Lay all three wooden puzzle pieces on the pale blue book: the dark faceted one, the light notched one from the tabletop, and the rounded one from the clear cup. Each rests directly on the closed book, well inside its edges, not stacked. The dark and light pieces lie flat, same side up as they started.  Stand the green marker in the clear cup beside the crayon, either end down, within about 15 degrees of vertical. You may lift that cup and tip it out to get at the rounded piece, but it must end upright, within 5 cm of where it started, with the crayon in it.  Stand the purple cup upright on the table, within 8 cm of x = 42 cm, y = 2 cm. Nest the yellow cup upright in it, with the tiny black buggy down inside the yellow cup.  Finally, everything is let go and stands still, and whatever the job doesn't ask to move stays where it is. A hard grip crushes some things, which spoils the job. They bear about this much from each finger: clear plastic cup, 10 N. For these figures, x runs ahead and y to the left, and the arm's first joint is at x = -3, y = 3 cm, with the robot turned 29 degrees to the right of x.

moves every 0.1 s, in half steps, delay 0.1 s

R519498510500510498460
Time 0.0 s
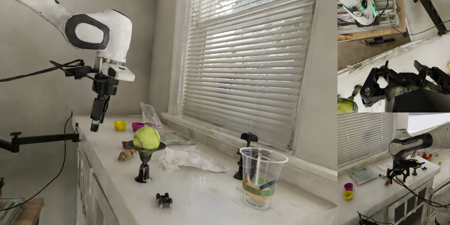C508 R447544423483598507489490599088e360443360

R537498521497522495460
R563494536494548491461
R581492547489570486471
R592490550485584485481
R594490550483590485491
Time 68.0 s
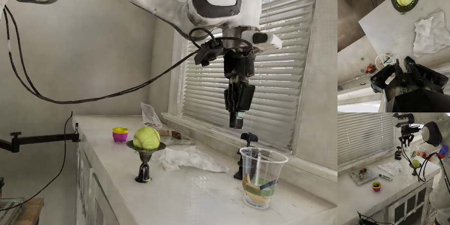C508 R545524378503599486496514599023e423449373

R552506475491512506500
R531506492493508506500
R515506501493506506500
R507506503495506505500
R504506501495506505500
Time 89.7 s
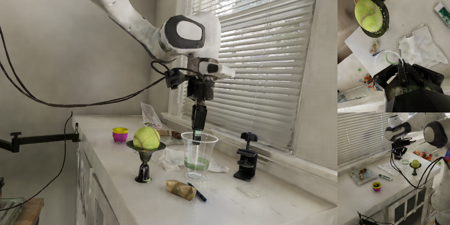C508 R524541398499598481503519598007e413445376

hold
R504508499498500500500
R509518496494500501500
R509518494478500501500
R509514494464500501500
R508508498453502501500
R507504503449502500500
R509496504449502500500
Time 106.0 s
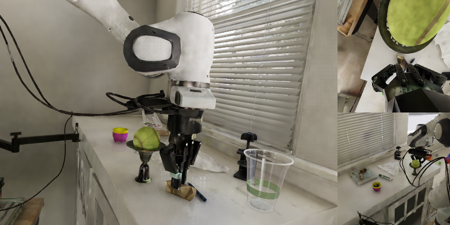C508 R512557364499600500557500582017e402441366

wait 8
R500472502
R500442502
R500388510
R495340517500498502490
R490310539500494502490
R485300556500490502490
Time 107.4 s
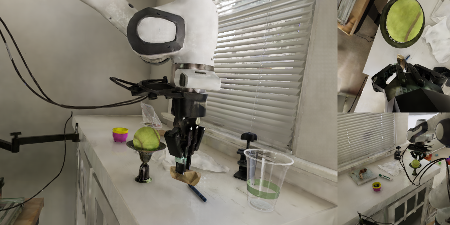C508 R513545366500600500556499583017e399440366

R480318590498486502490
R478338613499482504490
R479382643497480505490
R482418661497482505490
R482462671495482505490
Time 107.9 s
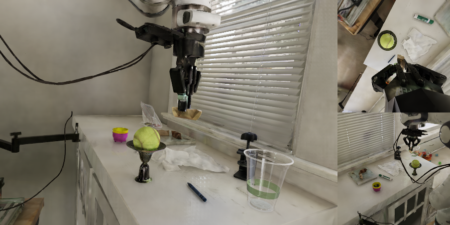C508 R511514389502600502543497590017e392439367

R483492675495482507490
R487520672495482507490
R490536670495482507490
R496548666497482505490
R502554667496482503490
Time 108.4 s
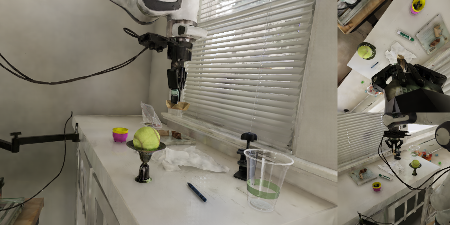C508 R507517419500600501529499596017e396440372

R505562664498484500490
R507566664498484500490
R509568662496486499490
R510568659496488499490
R513558644495492497490
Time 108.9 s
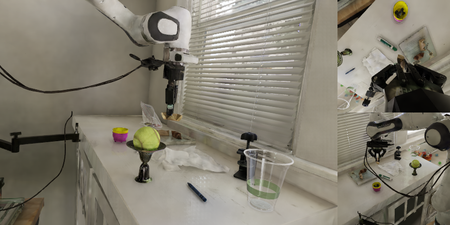C508 R505531451499600502515498599017e408444381

R515546630495494497490
R519526600
R520510576
R521496545495504497490
R521488520495506497490
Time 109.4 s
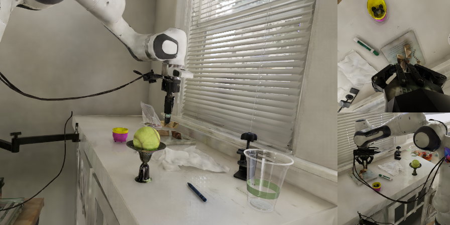C508 R504541473498600502508498600017e418450391

R515484505495506497490
R512482498495506497490
R509482494493506497490
R507484493493506497490
R503486493496506499490
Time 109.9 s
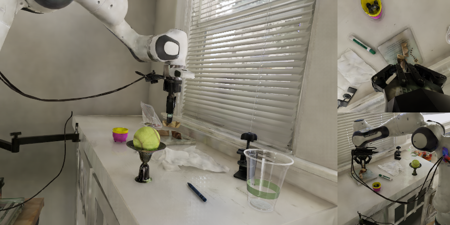C508 R506541475500600502509498600017e420452392

R501492496
R501498496
R501500496
hold
hold
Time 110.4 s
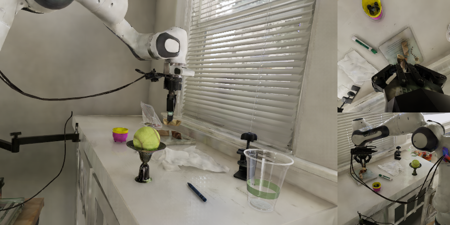C508 R506539475500600500512500599017e420452392

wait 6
R502518500500496500490
R502538502500492500490
R502556502500492500490
R505570503500492500490
R505564503502492498490
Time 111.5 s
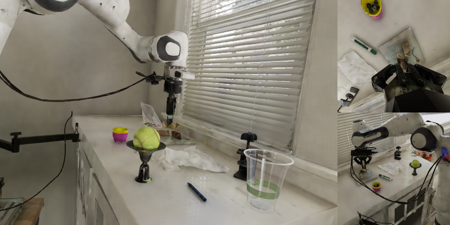C508 R506544475499600499511501599017e422453393

R505554503504494497490
R502540502504494497490
R502532502503494495490
R502522500503494495490
R502516498503494495490
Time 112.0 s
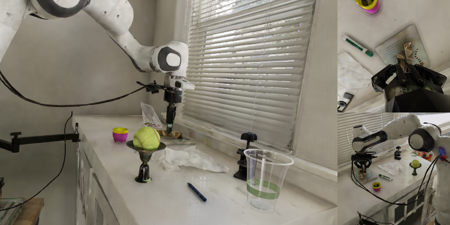C508 R506552475498600499510502599017e424455394

R500510498503494495490
R500508498503494495490
R500506498503494495514
R500506498503496495513
R499504496502496498513
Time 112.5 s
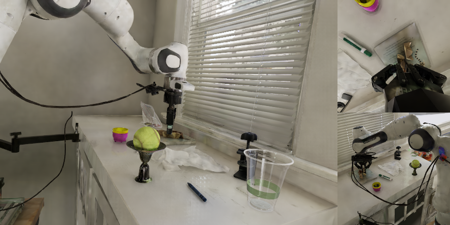C508 R507553476498600499509501600020e424455394

R499500494502498498506
R499496494
R498494492
R498494492
R499496496
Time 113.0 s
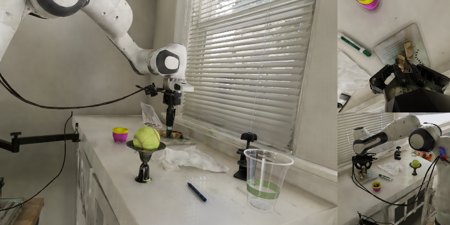C508 R507554475500600500508500600030e424455394

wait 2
R501504504
R501504504
R501502504
R499502504
R499502504
R499502504
R499502504
R499502504
R499502504
R501502504
R501502504
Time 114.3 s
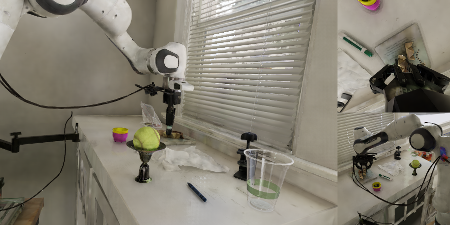C508 R506553475500600500508500600030e423454394

hold
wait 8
R503470495
R504442489
R508404451499506506490
R506372411499510513490
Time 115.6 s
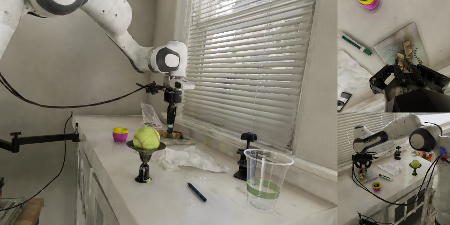C508 R508550475500600501509499600029e423454393

R508358372500520518492
R511358347501526522500
R511372334502532528500
R508388331505534532500
R510404330507536533500
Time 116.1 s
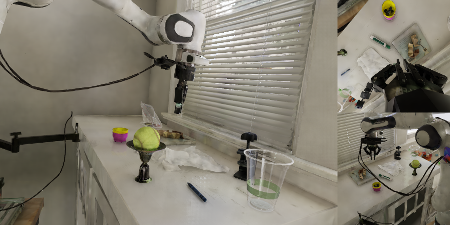C508 R512526453490599504524499597020e419449385

R512416330509540535500
R513426328511542534500
R513434328514544536500
R515446325517544535500
R519456325519544535500
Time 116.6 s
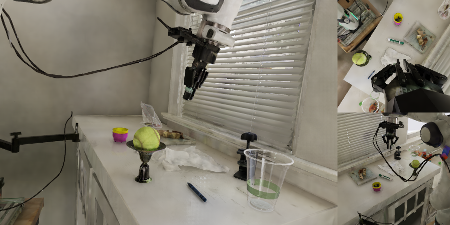C508 R517510417472594519553499585020e422449374

R523478324521544534500
R525494323523544534500
R528518327525542532500
R528536329525542530500
R526564339526540527500
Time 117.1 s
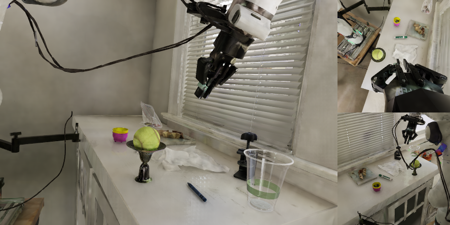C508 R522509386466585540574498567020e428452364

R524586350526538525500
R518610370525532523500
R515628387525530521500
R511628416520522516500
R509624437515518513500
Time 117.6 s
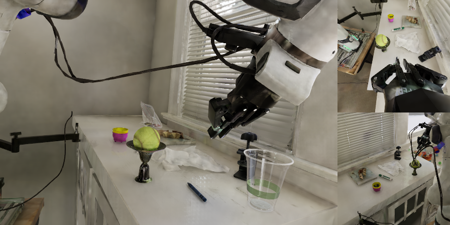C508 R527528358468572561588499548020e438460352

R508598460510512508500
R505572474505508505500
R499536486503506504500
R496510491
R494496493
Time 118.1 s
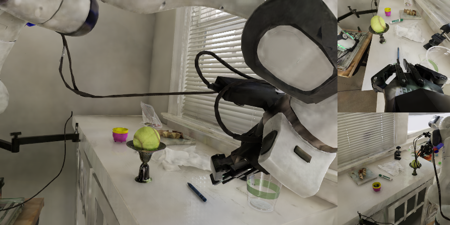C508 R529546351469567567591500542020e444468347

R494492493
R494492493
R495492495
R495492497
R494494501
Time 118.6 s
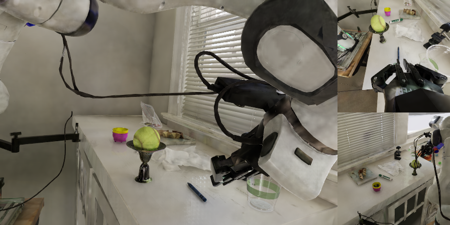C508 R529546350469567567591500541020e444468347

R495496505
R495498507
R495500507
R495500505
R495500503
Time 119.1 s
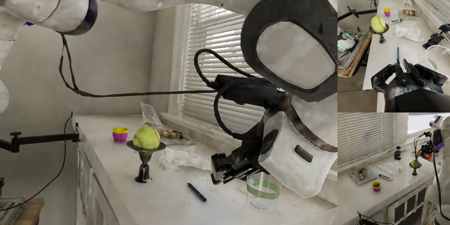C508 R529545350470567568591500541020e444468346

R494500501
R496500499
hold
hold
hold
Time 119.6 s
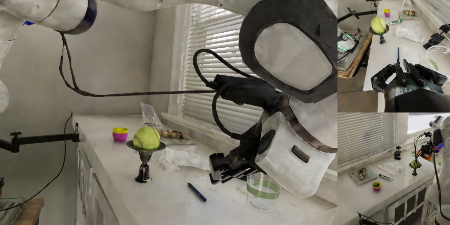C508 R528545351470567568591500541020e443468347

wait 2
R494520511502504502500
R490538522507508503500
R487556535507508503500
R485566546506508501500
R487556546504506499500
R490544541
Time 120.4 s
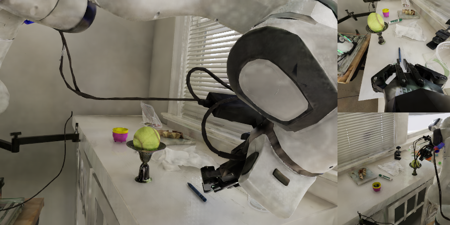C508 R526552355470564571593503538020e443467347

R492528532501502494500
R495520526501500494500
R499512516500500492500
R504506507500500492500
R505504503500500492500
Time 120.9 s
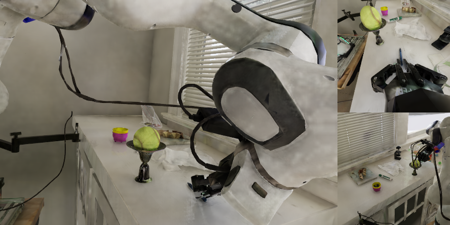C508 R523558360470563571593504536020e442465349

R506502501502500491500
R508502500503500493500
R508502500503500493500
R508504498
R504504499
